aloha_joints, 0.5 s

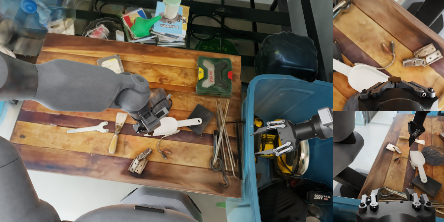R joints -93 -15 50 96 54 13 -86, 330 -291 207, -18 68 -71, 97 25 0, 57. L joints 118 69 -67 -109 -42 4 42, 351 52 70, -13 -13 -98, -67 74 -1, 0. Camera 136 -32 946, 34 4 -94, 13 -99 0
[2.055, 1.207, -1.162, -1.909, -0.740, 0.073, 0.725, 0.00, -1.623, -0.255, 0.870, 1.667, 0.950, 0.232, -1.504, 0.64]

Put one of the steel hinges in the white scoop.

[2.109, 0.985, -1.229, -2.130, -1.207, 0.605, 0.343, 0.46, -1.623, -0.255, 0.870, 1.667, 0.950, 0.232, -1.504, 0.65]
